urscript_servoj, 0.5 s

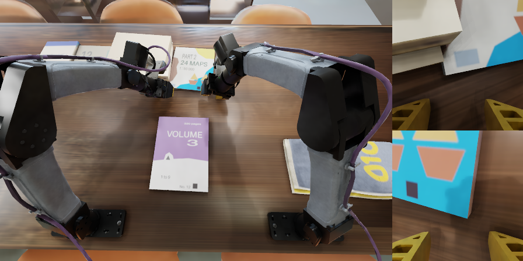R joints 25 132 103 -42 -14 29, 447 -52 21, 17 35 -92, 2 -93 -36, 46. L joints -16 121 78 -18 17 -7, 458 131 20, 37 -41 -83, -29 -90 31, 44. Camera 54 1 554, 41 1 -91, 1 -100 0
servoj([0.4443, 2.3045, 1.7927, -0.7309, -0.2470, 0.4999]) # right
rq_move(129) # right
servoj([-0.2725, 2.1069, 1.3613, -0.3138, 0.2961, -0.1210]) # left
rq_move(133) # left

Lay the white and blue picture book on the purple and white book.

servoj([0.4381, 2.3661, 1.8982, -0.7778, -0.2422, 0.5157]) # right
rq_move(130) # right
servoj([-0.2536, 2.1702, 1.4396, -0.3506, 0.3374, -0.0686]) # left
rq_move(132) # left
